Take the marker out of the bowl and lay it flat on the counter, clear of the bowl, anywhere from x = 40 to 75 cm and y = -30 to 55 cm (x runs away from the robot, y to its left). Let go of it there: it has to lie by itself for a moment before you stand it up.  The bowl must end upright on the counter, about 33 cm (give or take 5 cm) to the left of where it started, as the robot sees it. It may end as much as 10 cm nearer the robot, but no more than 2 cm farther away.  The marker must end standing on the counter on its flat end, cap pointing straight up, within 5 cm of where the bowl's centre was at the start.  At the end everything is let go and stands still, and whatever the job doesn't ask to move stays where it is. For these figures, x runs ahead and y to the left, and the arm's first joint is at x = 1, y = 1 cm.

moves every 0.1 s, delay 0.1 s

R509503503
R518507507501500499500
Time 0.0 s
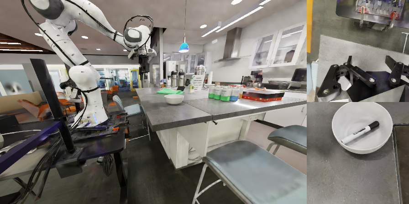C515 R482505414492599486454509588089e374411395

R531512512
R541515515503500499500
R544516517
R547517519503501500500
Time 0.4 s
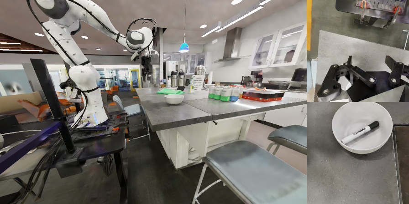C515 R489508416494599487453509588089e380410397

R548517519504501500500
R550517520504501499500
R538512516503500500500
R538512516503500500500
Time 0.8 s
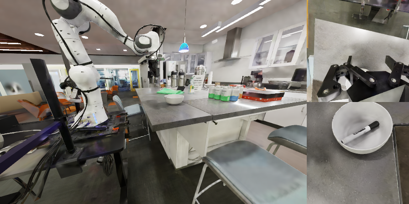C515 R501514421495599489454507589089e393409401

R540512517504500499500
R545514519504500499500
R536511516503499499500
R538513516503499499500
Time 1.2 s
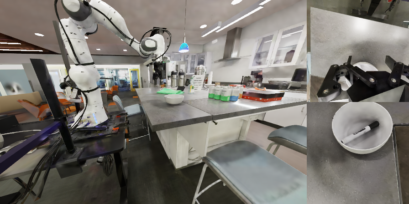C515 R511517425496600491455506589089e404411404

R541514518504499499500
R546515519504499499500
R537512516503499500500
R539514516503499500500
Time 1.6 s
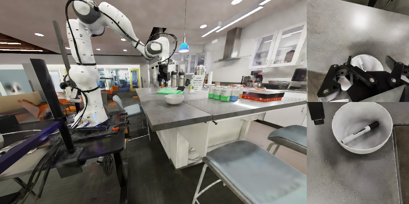C515 R521521428497600494455504589089e413413407

R542515517503499499500
R546515519504498499500
R537513516503498499500
R535513515503499499500
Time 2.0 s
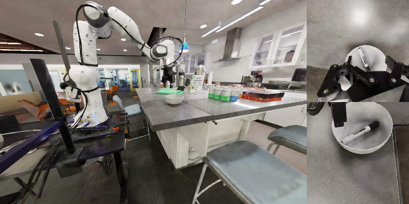C515 R533525433498600496455503589089e424417410

R532511514503499499500
R530509514503499499500
R528508513503499499500
R524508511
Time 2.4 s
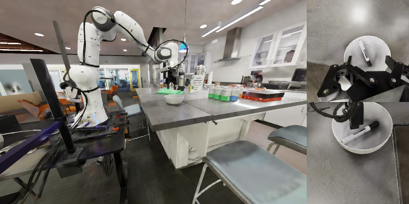C515 R540528435499600498456502590089e431421412

R519506509
R516505508
R514504508
R513504508
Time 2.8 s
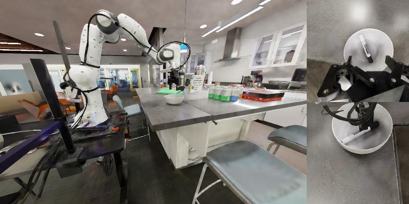C515 R544530437499600498456502590089e434423413

R513504508
R512504508502498500500
R510504507
R507503506
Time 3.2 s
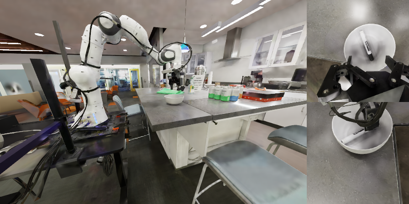C515 R547531438500600498456501590089e436425413

R505502505
R503501505
R503500505
R502500504
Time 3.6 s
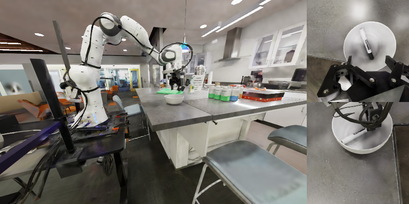C515 R548531438500600499455501589089e437425414

R501500502
hold
hold
hold
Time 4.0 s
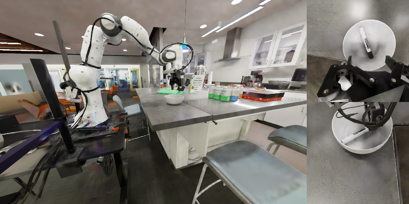C515 R549531439500600500454500589089e438426414

hold
hold
R496507500499494501487
R494514499499488502487
R492523499498482503474
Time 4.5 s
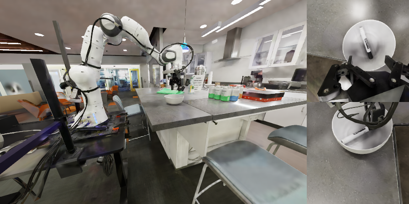C515 R549532439500600500452500588082e438426414

R490528498497479504483
R490531497496477503469
R491531495496476503478
R493533494496482501486
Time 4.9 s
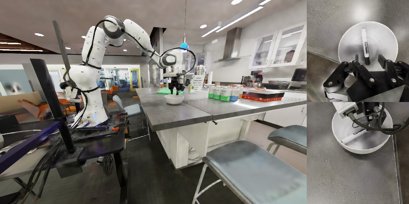C515 R546540440495600498435498576052e441428415

R495536494497488500495
R498532493498493498500
R500527494499496498500
R501517494499498497494
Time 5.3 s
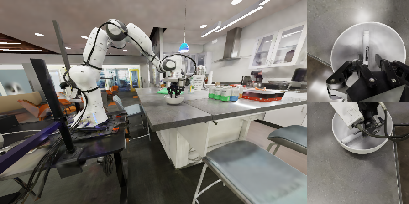C515 R544549440492600496426497567042e444431416

R502509495499498497494
R501504495499499497487
R501502495499499497493
R501502495499499497466
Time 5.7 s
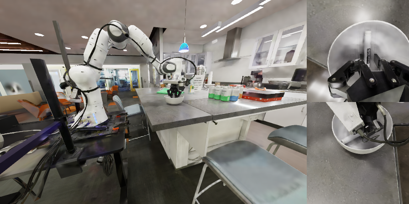C515 R544553440492600495426497567031e445433416

R501502495499499497473
R501502495499499497474
R501502495499499497484
R500492496499499497485
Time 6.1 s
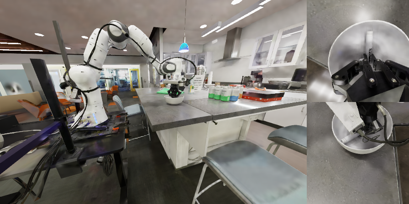C515 R545553440493600495425498566015e445432416

R498482497500500498486
R497463497500506499490
R496447498500512499490
R485443502500519499490
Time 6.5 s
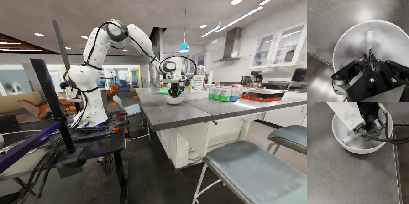C515 R546549439496600495426500567015e444431415

R476445507500524500490
R462461513501524500490
R451477518501523501490
R446488520501521501490
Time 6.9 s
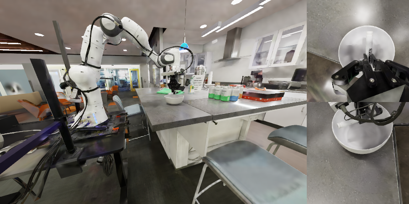C515 R543535440498600496440502580015e436425414

R444494520501521501490
R445495520502521499490
R448495519502520499490
R447495519502520498490
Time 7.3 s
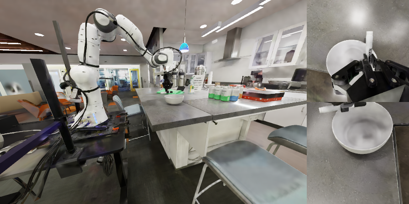C515 R529535446496600496455502589015e428420414

R447495520503520498490
R448495520503520498490
R448500520503521498490
R449504519502523498490
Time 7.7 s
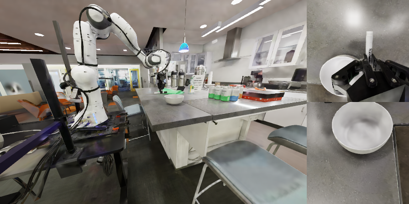C515 R516536452497600497471502596015e419415413

R458505516502520499490
R467516512502521498490
R476523508503523498490
R484520505503519499490
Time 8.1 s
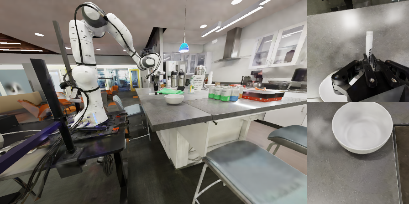C515 R505540456499600498490502599015e414413412

R490522504502516499490
R495521505502514499490
R498522506502512500490
R499521506501511500490
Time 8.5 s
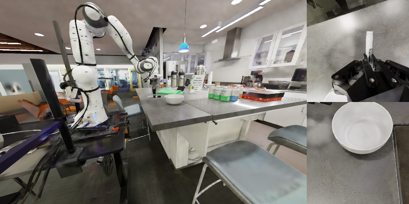C515 R501548455500600499504501600015e415414413

R500518506501510500490
R501513506501508500490
R500510506501506500490
R500508505501504500490
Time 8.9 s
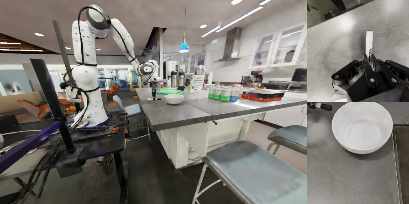C515 R501553456500600499510501600015e418415414

R500508505501504500490
R500508505501504501490
R500509505501504501490
R500506505501503501490
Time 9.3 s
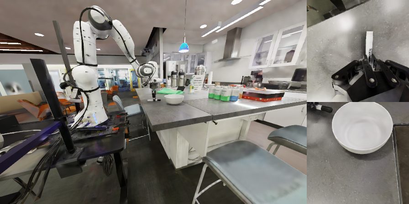C515 R501555456500600499510501599015e419416415

R501504505501503500490
R501501505501504500490
R501500505501504500490
R500499504501503500490
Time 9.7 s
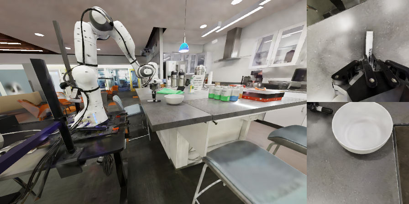C515 R501557456500600499510501599015e420416415

R500499504501503501490
R500499504501503501490
R501499503
hold
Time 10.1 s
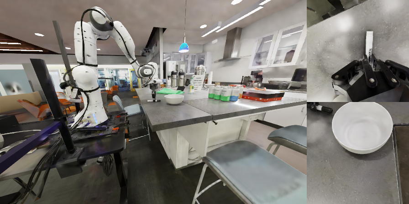C515 R501557457500600500512500599015e420416416

R502499500
R502499499
hold
hold
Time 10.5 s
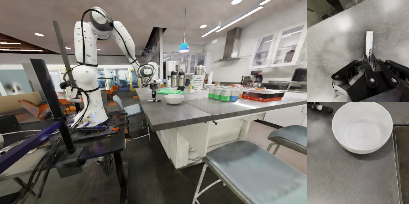C515 R501556457500600501513499599015e420416416

hold
hold
hold
hold
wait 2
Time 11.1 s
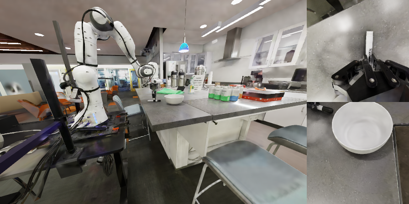C515 R501556457500600500514500599015e420416416

hold
R500500500500500500528
R500499500500500500528
R500499500500500500527
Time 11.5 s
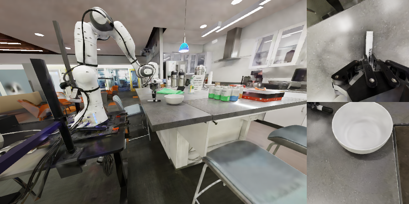C515 R501556457500600500514500599019e420416416

R500498500500500500518
R499489500500500500509
R499481500
R507468493
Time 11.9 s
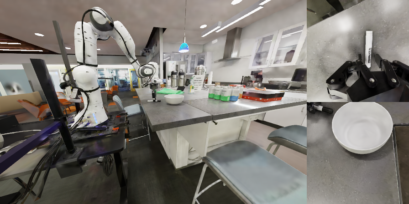C515 R502556457499600500514500599042e420416416

R514458485502500499500
R524453473504499498500
R531452463506499498500
R533462458505499499500
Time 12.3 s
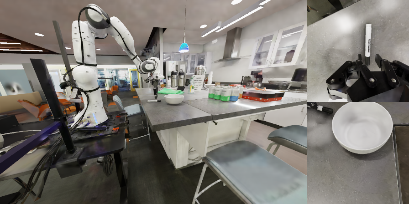C515 R507546454500600502514498599042e417415413

R533473459505499499500
R530483465504499499500
R530491467504498499500
R532497468503498500500
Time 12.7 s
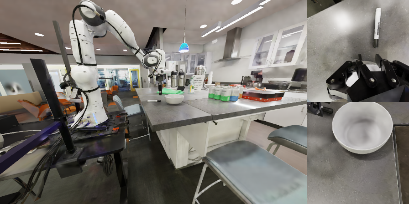C515 R517536442501600507515493599042e416414409

R534501468503498500500
R537504467503499500500
R538506466503499500500
R536507467503499500500
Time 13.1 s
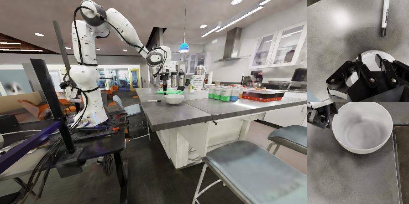C515 R526535433502599511514489598042e420415408

R527506477
R524506480502499500500
R521505483
R520504483502498499500
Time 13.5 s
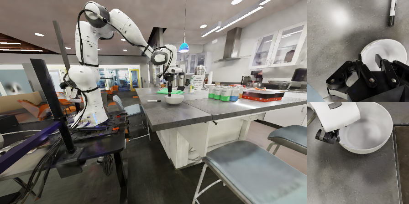C515 R534536426502599513514487598042e426418407

R518504483
R515504484
R512503487
R510503489501499500500
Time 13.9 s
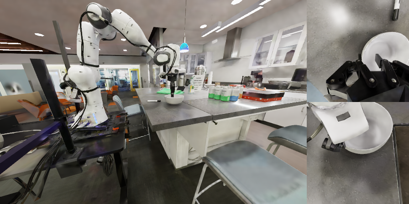C515 R538537422502599515513485598042e429419407

R510503489
R510503488
R510503487
R509504488501500500500
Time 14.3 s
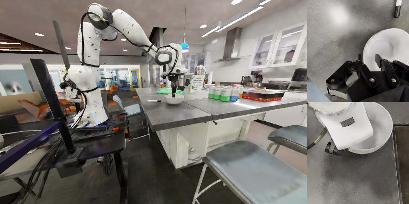C515 R540537421502599515513485598042e431420407

R507503490
R505503492
R503503494
R502503495
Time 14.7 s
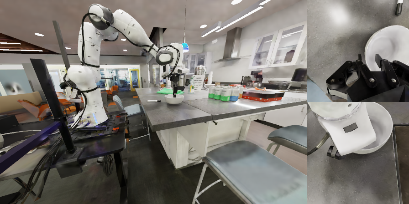C515 R542537419502599516514484598042e432421406

R502503495
R502502495
R502502496
R501501499
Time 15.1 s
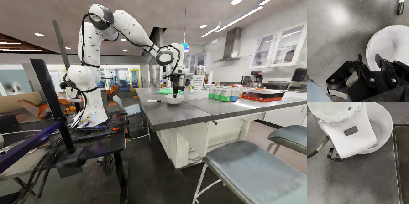C515 R542537418502599516513484598042e432421406

hold
R500500502
R500499502
hold
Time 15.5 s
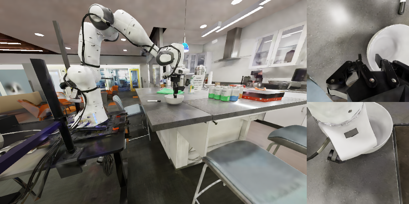C515 R542538418502599516513484598042e433421406

hold
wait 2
R500506501
R500512502
R500521504
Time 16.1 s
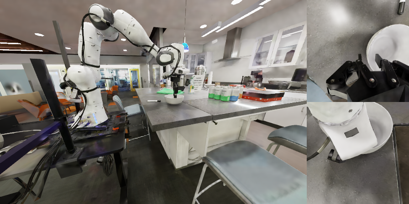C515 R542538418502599516513484598042e433422406

R501527504
R502526503
R502523502
R502515501500500498489
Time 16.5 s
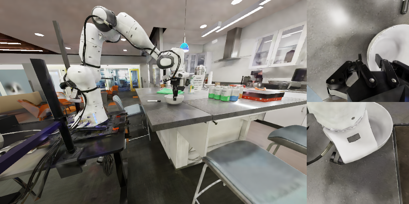C515 R542544419500599517514484598042e436423407

R502509500500500498489
R501505500500500498478
R501503499500500498487
R502502500500500498470
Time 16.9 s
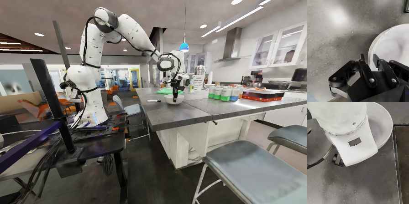C515 R542547420500599517514483598020e437424407

R502502499499500498481
R502503499499500498482
R502503499499500498491
R501492500499500498495
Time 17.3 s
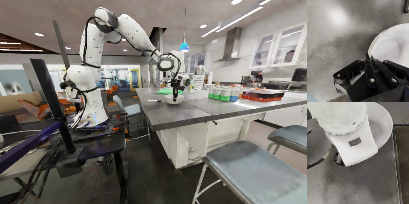C515 R542547420500599517514483598006e437424407

R500482500499500498495
R494467511499500499495
R489453522
R482455535
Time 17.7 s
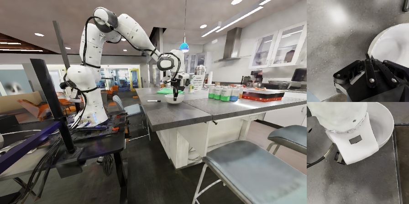C515 R543544421502599517512483598005e436423407

R476462544
R472473546
R474483532
R474488530
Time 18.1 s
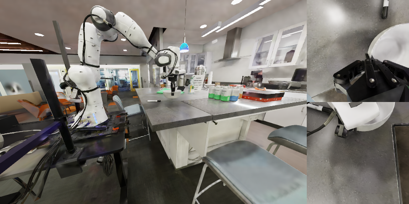C515 R540537434503598518511482598005e431421409

R476489529
R476488535
R480487528
R480487531498502498495
